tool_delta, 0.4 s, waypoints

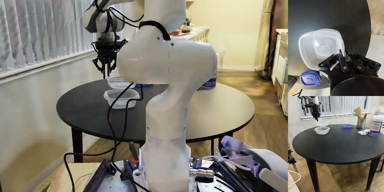R -187 318 1301, -3 100 -1, -95 -3 -31, 15. Camera 475, 0 31 95, 100 0 0

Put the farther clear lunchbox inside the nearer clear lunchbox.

R507506498503500501485
